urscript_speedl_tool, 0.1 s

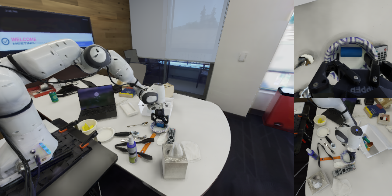R 94 623 732, 7 100 -6, 89 -9 -44, 74. Camera 654, -1 46 89, 100 2 0

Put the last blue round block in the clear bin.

speedl(in_tool([0.000, 0.001, 0.004, 0.00, 0.00, 0.00]), a=5)
rq_move(38)
